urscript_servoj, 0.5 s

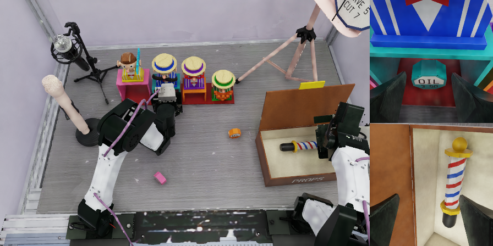R joints -21 57 35 -29 8 66, 252 -392 109, 53 -35 -78, -84 -11 -52, 77. L joints -34 132 52 76 -35 -3, 474 105 29, 100 2 -9, 2 -100 -1, 57. Camera -167 13 957, 49 3 -87, -2 -100 -4
servoj([-0.3578, 0.9894, 0.6030, -0.5133, 0.1450, 1.1588]) # right
rq_move(29) # right
servoj([-0.5869, 2.3090, 0.8991, 1.3304, -0.6070, -0.0505]) # left
rq_move(87) # left

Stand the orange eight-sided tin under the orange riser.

rq_move(27) # right
servoj([-0.7482, 2.0309, 0.7121, 1.0801, -0.7976, -0.1757]) # left
rq_move(83) # left
